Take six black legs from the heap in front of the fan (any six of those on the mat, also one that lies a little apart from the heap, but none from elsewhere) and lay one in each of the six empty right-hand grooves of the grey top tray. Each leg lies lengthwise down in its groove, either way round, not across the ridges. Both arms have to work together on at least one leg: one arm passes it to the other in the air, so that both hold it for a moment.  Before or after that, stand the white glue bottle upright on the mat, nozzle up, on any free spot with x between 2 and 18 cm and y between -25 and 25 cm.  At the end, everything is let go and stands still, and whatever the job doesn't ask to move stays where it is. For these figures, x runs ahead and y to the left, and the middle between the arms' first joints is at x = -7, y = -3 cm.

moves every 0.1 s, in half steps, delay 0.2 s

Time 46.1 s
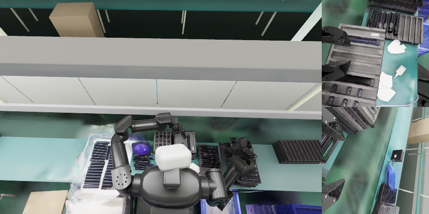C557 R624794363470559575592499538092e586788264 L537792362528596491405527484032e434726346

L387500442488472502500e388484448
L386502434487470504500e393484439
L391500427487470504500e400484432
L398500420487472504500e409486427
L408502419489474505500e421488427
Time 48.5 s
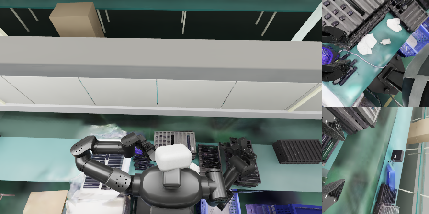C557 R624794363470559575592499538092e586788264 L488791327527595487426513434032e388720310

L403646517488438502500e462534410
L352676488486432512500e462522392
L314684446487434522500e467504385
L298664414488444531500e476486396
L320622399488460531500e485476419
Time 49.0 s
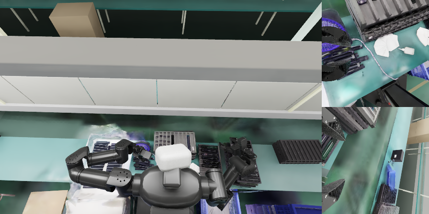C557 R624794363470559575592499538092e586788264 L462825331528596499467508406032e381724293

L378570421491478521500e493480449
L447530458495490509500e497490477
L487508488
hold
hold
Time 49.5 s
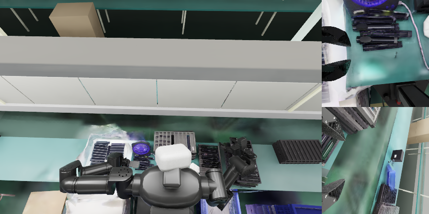C557 R624794363470559575592499538092e586788264 L436842318513599498485500401032e378722280

hold
L509504507
L518506519
L521504527
L518502531
L516500532
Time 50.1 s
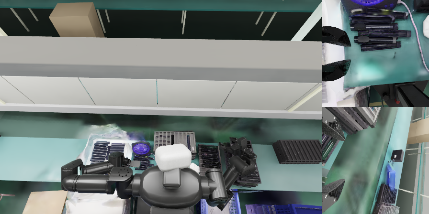C557 R624794363470559575592499538092e586788264 L439843318513599496485498401032e379724283

L516500532
L514500530
L512500528
L511500526
L511500526
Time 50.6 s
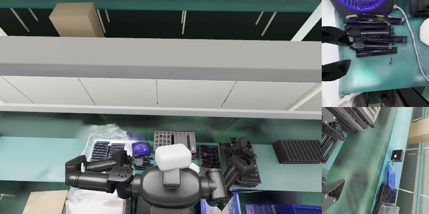C557 R624794363470559575592499538092e586788264 L442844322513599496485498401032e380727289

L507502521
L504506517
L500508514
L501508510
L503508508
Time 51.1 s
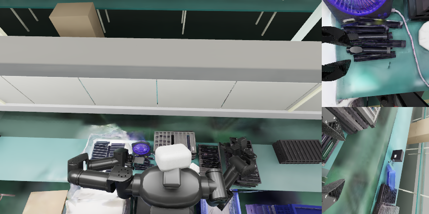C557 R624794363470559575592499538092e586788264 L444846325513599497485499401032e381729292

L503508506
L503508506
L503508506
L503508506
L501508506
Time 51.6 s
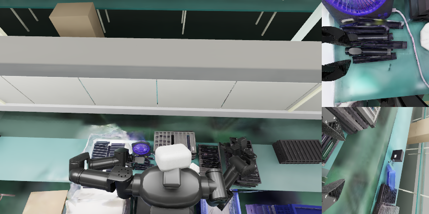C557 R624794363470559575592499538092e586788264 L444848326513599497485499401032e382730293

L501508506
L501510506
L503508505
L502502502
hold
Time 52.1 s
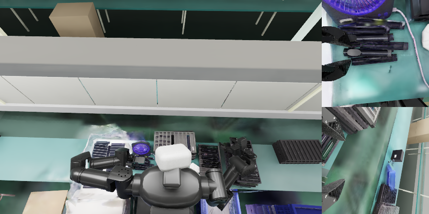C557 R624794363470559575592499538092e586788264 L445850327513599497485499401032e382731295

hold
hold
L499500504500498500476
L499500506500498500476
L499500508502500500482
L501498508502500500489
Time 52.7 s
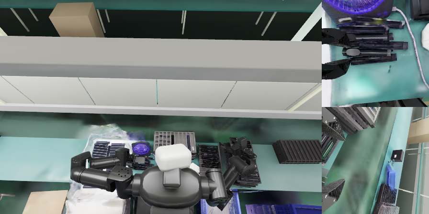C557 R624794363470559575592499538092e586788264 L445850326513599497486499401020e382731295

L501486508502500500489
L501474508502500500489
L501466508
L501466510
L501478510
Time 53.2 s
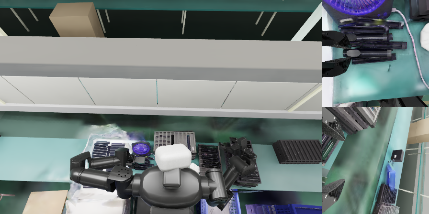C557 R624794363470559575592499538092e586788264 L445847326513599497485498401020e382730294

L501478510
L501472506
L501466508
L501474510
L501486510
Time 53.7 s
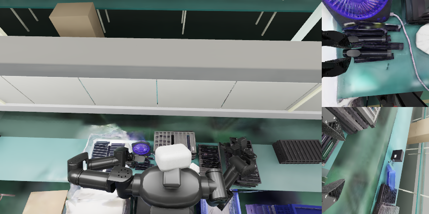C557 R624794363470559575592499538092e586788264 L445841326513599496485498401020e381728292

L501494508
L501496506
L499496506
L501496506
L501496506
hold
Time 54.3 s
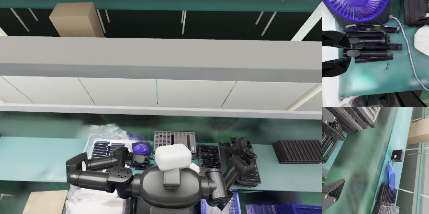C557 R624794363470559575592499538092e586788264 L445840327513599497486499401020e381727291

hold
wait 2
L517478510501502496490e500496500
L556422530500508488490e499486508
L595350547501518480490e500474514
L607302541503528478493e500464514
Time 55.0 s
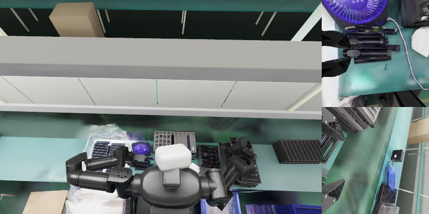C557 R624794363470559575592499538092e586788264 L449833328517598495484497401016e381725291

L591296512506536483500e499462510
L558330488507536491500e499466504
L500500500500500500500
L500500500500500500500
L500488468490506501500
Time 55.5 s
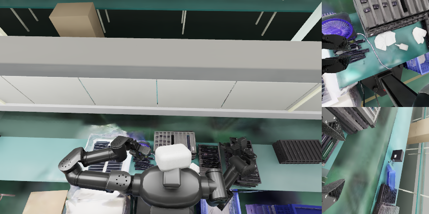C557 R624794363470559575592499538092e586788264 L467798332527596493464504407009e381719294

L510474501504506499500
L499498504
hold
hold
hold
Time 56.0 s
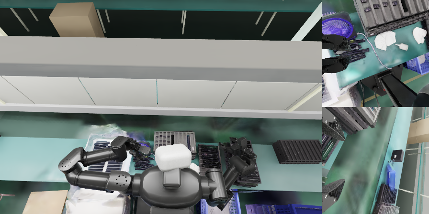C557 R624794363470559575592499538092e586788264 L467796328526596488462499407009e381719294

hold
L498504502500500500524
L496508499500500500524
L494512497500498500519
L493514495498498502507
L493516493
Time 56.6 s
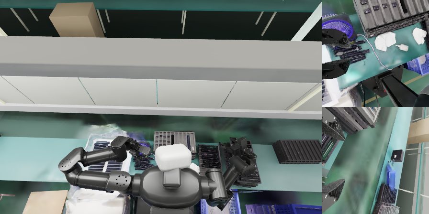C557 R624794363470559575592499538092e586788264 L467797329526596490462501407031e380719293

L495516491
L495516491
L495514493498498502500
L493514493
L495514493
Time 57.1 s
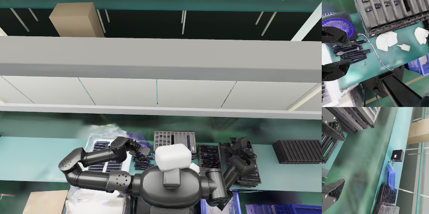C557 R624794363470559575592499538092e586788264 L466799329525596490463500407032e380719293

L495514491498498500500
L495510493
L495508491
L497506492
L497506492
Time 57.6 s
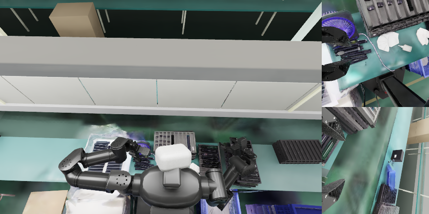C557 R624794363470559575592499538092e586788264 L465800329525596490463500407032e380719292

L499504494
L499504494
L499504494
L499504496
hold
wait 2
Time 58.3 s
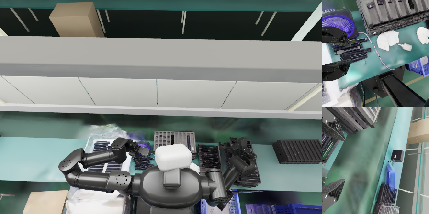C557 R624794363470559575592499538092e586788264 L465801328525596489464499407032e380720292

L497510504500498500500e501502504
L492540511500492502500e503508510
L483580518499484504500e506518515
L468618510499480506500e506526517
L452644494499480510500e506530513
L439652474498484514500e508530513
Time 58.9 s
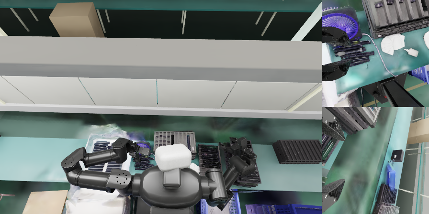C557 R624794363470559575592499538092e586788264 L462815333524597495473502404032e381723294

L435640459498488516500e507530511
L440612453498494514500e505526507
L460570464499498510500e503516505
L485530480e503508505
L499508496
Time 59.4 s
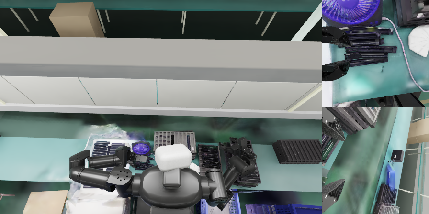C557 R624794363470559575592499538092e586788264 L448845326514599498482500402032e382728296

hold
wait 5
L512500500
L524500499
L534496501
L535494507500500498500
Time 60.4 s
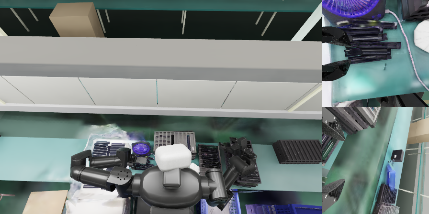C557 R624794363470559575592499538092e586788264 L449846325513599497483499402032e383730298

L535494509
L535496509
L537494509503500496500
L527494508
L525496507
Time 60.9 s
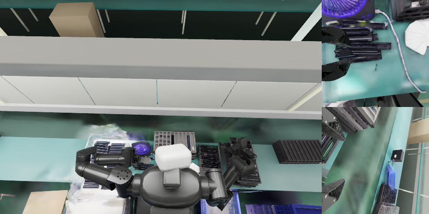C557 R624794363470559575592499538092e586788264 L457846325514599497483499401032e387734305

L529496506
L537494507
L537494507501498496500
L537494507
L533496509
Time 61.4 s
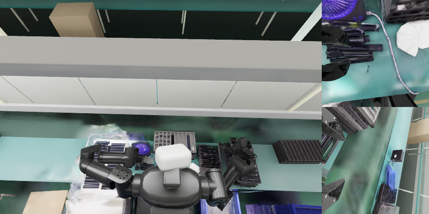C557 R624794363470559575592499538092e586788264 L463846325515599496483499401032e390737310

L535496509
L525496507
L525496509
L527496508
L533494509
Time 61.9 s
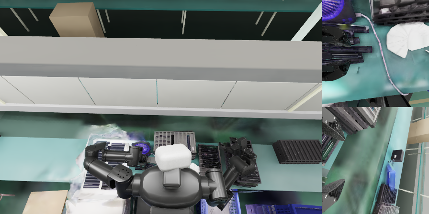C557 R624794363470559575592499538092e586788264 L469846325515599496484499401032e394741314

L531496508
L529496508501498496500
L525496507
L521496509
L521496507
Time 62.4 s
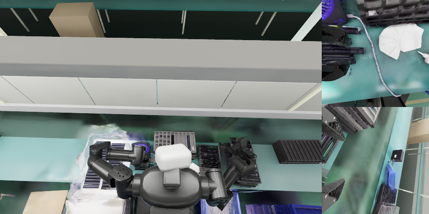C557 R624794363470559575592499538092e586788264 L476846325516599496484499401032e399745317

L519496507
L517496506
L515496508e512498516
L511500508e508494515
L505504509
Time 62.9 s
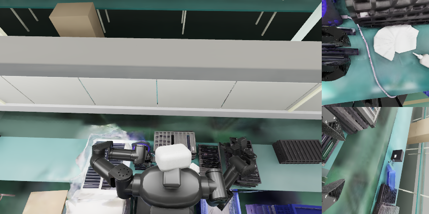C557 R624794363470559575592499538092e586788264 L480846325517598496485498401032e401747319

L500508502
L500508500
L500510500
L500510500
L500510500
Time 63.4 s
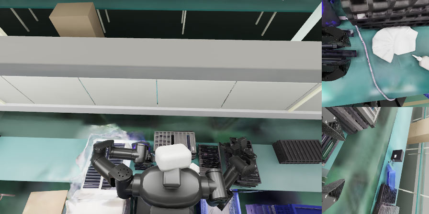C557 R624794363470559575592499538092e586788264 L480847326517599497485500401032e402747320

L500510500
L500510498
L500510498e503494508
L500508498e503492508
L497502504
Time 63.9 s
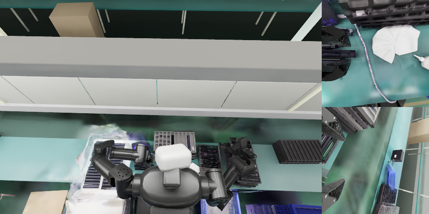C557 R624794363470559575592499538092e586788264 L481850326517598497485499401032e403748320

hold
hold
hold
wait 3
L500500500500500500477
L500500500500500500477
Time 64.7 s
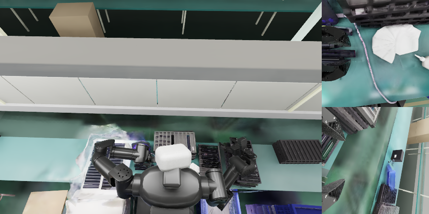C557 R624794363470559575592499538092e586788264 L480850326517598497484499401032e403747321

L500500500500500500482
L500500500500500500490
L500500500500500500490
L500500500500500500490
L500488500
L500476500
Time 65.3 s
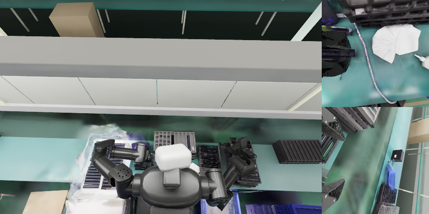C557 R624794363470559575592499538092e586788264 L480850326517598497484499401019e403746321

L501468504
L505464509
L502468502
L499470496
L493472493
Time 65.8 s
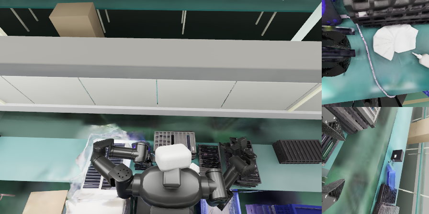C557 R624794363470559575592499538092e586788264 L480844324516599496484498401019e402745321

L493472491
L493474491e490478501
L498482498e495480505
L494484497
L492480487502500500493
